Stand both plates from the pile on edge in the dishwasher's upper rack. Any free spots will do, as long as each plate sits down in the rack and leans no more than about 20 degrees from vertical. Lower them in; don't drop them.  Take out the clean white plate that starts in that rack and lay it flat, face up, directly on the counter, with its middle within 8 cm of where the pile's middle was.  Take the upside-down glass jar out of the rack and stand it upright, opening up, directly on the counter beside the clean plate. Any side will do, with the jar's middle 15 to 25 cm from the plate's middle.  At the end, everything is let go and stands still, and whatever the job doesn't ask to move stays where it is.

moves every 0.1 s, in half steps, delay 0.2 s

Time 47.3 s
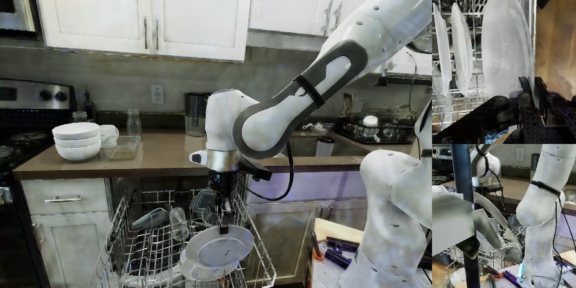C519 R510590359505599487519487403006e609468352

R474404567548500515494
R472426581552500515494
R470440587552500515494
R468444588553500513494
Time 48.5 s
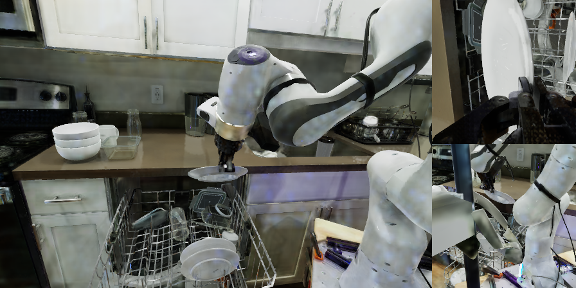C519 R507565392493585553514553417006e623469344

R455512576533492508494
R456514578531492508494
R454516580531492508494
R454518580531492508494
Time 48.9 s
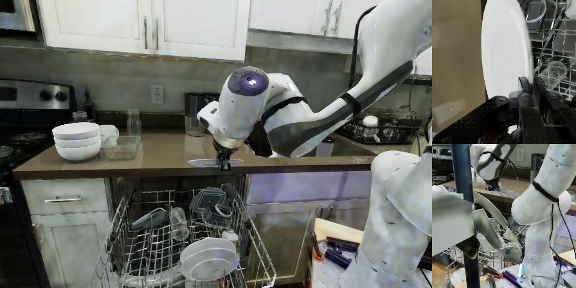C519 R505566407490571570512571430006e617468344

R452520579529492507494
R450522578527492507494
R445524581527492507494
R450520558518494504494
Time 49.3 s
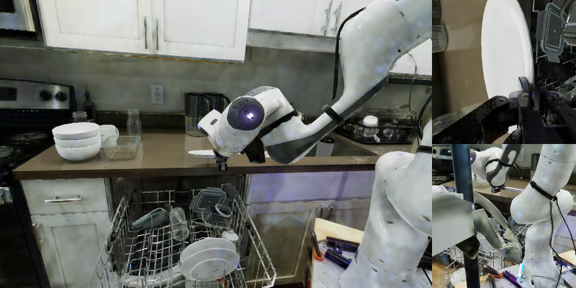C519 R504567419488557581509582444006e610468345

R452528558516496503494
R452532564516496501494
R453538575518496502494
R457536562513496500494
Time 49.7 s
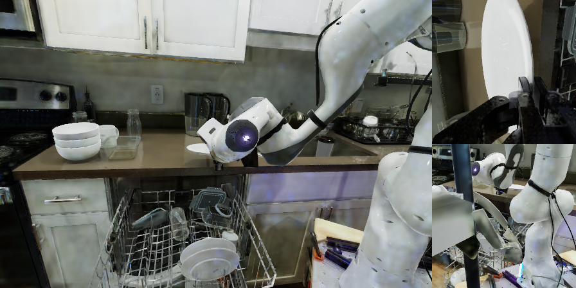C519 R501570431485545588507589456006e600468350

R458546564509498499494
R457552568507498498494
R460556573506498500494
R463554564
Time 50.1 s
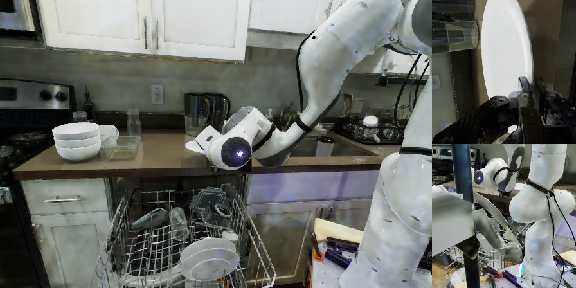C519 R498574440484538591506592462006e592470355

R466558552503498499494
R468554540
R471552533
R474548528501498496494
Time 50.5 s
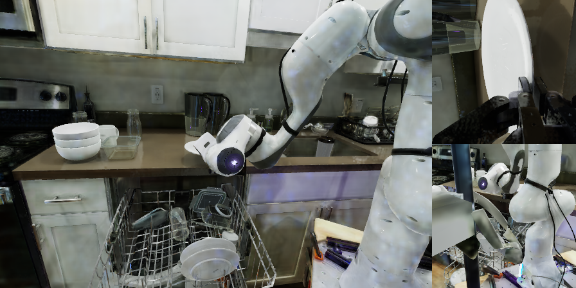C519 R496580449483534592505594466006e585473361

R476538522
R481536513
R483534507
R484534503
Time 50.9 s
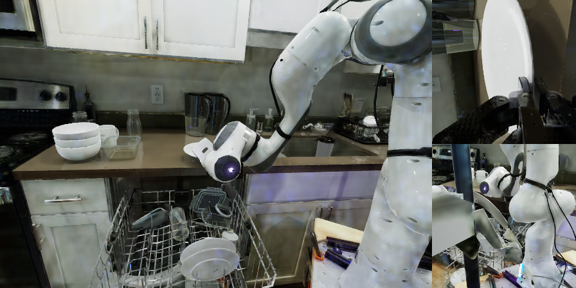C519 R495584453483533593505595468006e580475364

R484534503
R485536501
R485534501
R485528501
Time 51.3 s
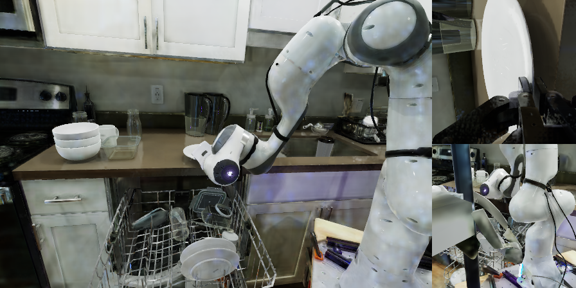C519 R494587454483532593505595468006e577477366

R485522501
R485518500
R487516500
R488514498
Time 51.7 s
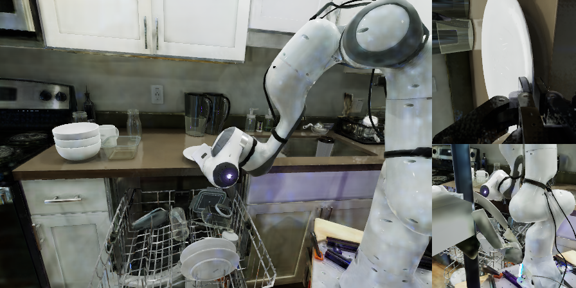C519 R494589454483533593505595468006e576477367

R490512499
R492508498
R496504499
R501502498
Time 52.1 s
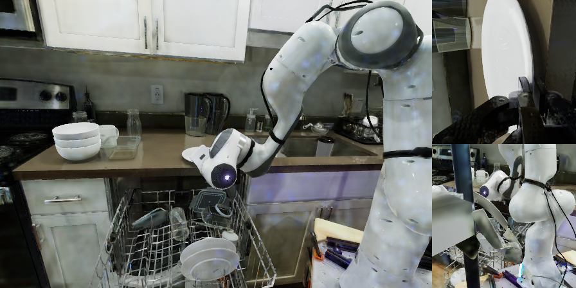C519 R493591454483533593505594467006e575478367

R504502499
R504502499
R504502499
R503502497
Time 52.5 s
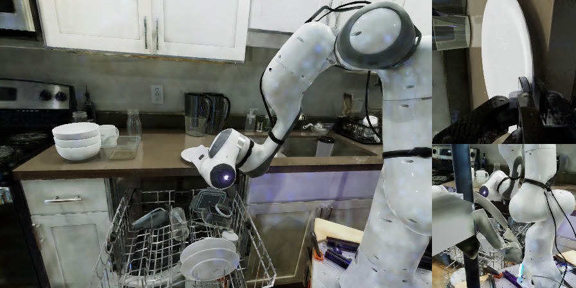C519 R492591454483533593506594467006e574478368

R503502497
R503502497
R503502497
R503502497
R503502497
R503502497
R503502497
R503502497
R503502497
R503502497
R503502497
R503502497
R503502497
R503502497
R503502497498500499518
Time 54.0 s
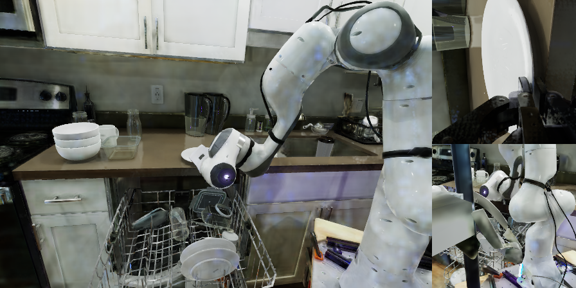C519 R492591454483534593507594467006e575478368

R503502499500500500518
R503502499500502500517
R504504499500502500509
R504512499
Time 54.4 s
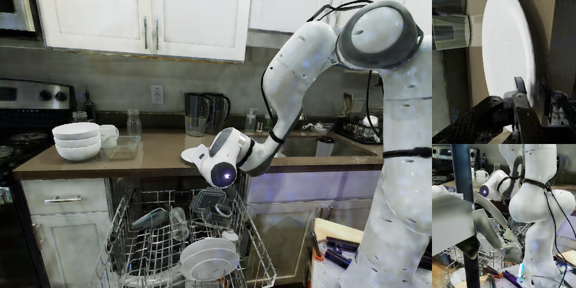C519 R492590454482534592506594467019e575478368

R504512499
R504512499
R504512499
R504512499
R504512499
R504512499
R507500477
R513490454
R516466425496498486500
R517436409495494475500
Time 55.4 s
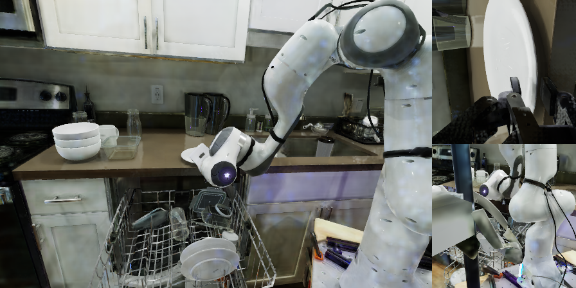C519 R493590453483534592506594466024e576477367

R503426411493488464540
R493430416490486459540
R476470436487484454540
R459510451486484451540
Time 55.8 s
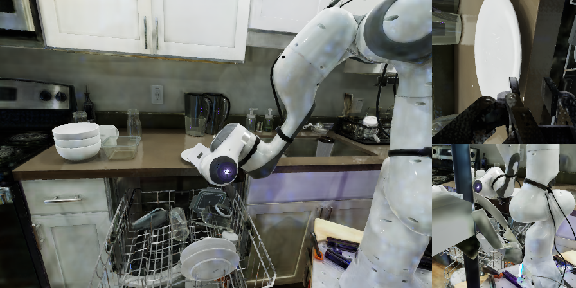C519 R494587440486542590519590461031e581474361

R445542463486484451540
R429560471485484449533
R435548486490490465525
R428552488490490465516
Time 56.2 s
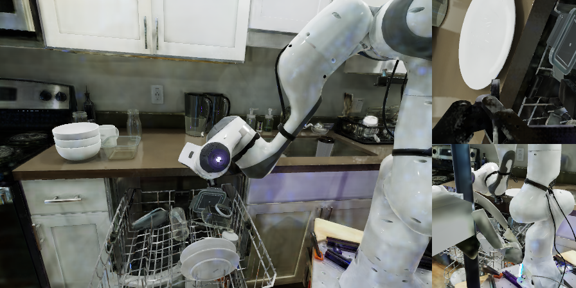C519 R491588430492553585547577456069e582474359

R426556487489490461507
R437540493493492468500
R434544489495492465500
R431550486494490458500
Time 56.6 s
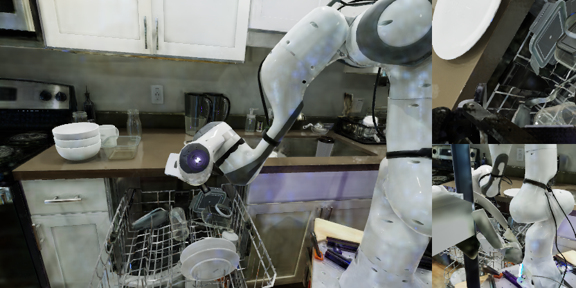C519 R485596427496560580561565454085e574477362

R442536490496494467500
R435544488495494465500
R433550485494492460500
R444538491496494467500
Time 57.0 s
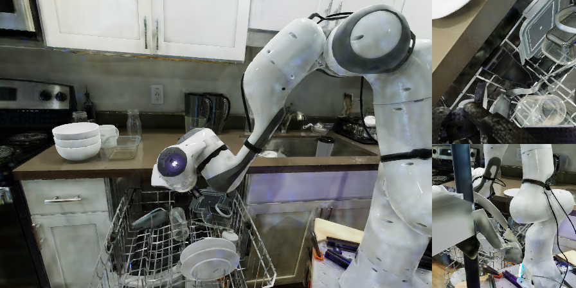C519 R478603423503564576573551455085e566483365

R437546488495494465500
R433552485494492458500
R444540491496494467500
R439548487495494465500
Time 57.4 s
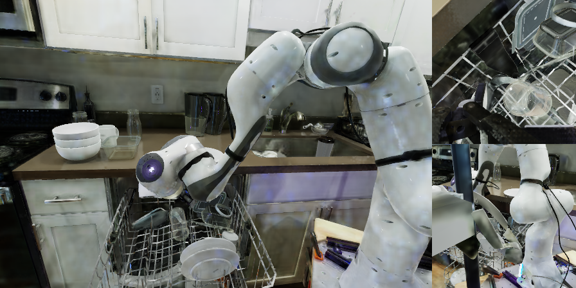C519 R472610420511567573583534457085e557490367

R436556484493494458500
R447540489496496467500
R449552494495494465500
R458558501493494462500
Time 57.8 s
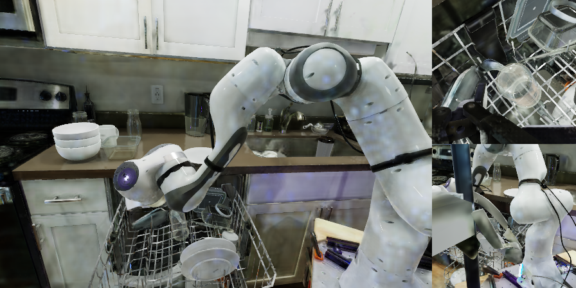C519 R465618416520568570591514460085e548500368

R465550505494496467500
R474548515496498472500
R483540520497498476500
R491534520498500480500
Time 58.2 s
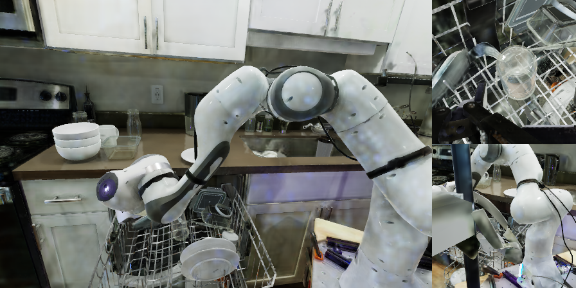C519 R462626416528568568593497464085e541510369

R494526519499500483500
R494518519500500485500
R496514520502500488500
R496514520502502488500
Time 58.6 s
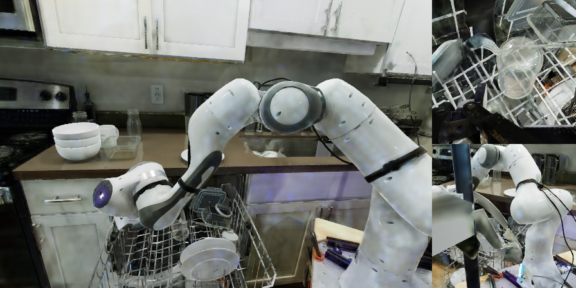C519 R462631417532568567594489467085e539516370

R498514520504502489500
R497514522504502489500
R498510520503502490500
R496504518504502493500
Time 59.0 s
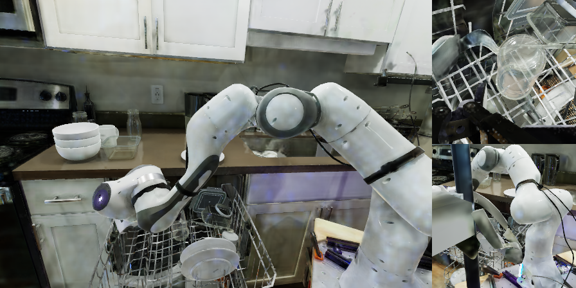C519 R462634418534567566593484468085e537519371

R496498513504504495500
R494494511505504497500
R494494511505504497500
R496494511505504497500
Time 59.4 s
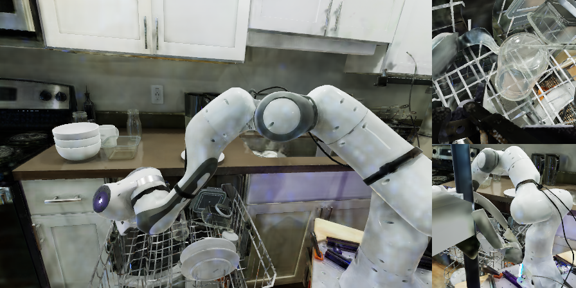C519 R462635419535567566593482469085e537521371

R495496509505502497500
R496498505
hold
hold
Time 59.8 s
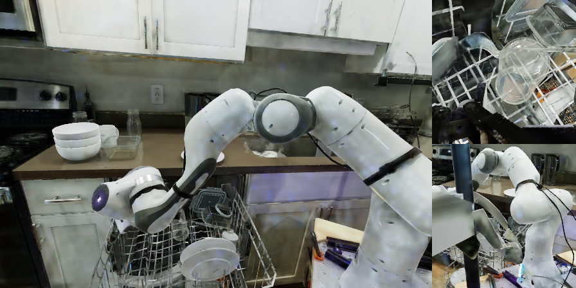C519 R462635420536566566593482467085e536522371

hold
hold
hold
hold
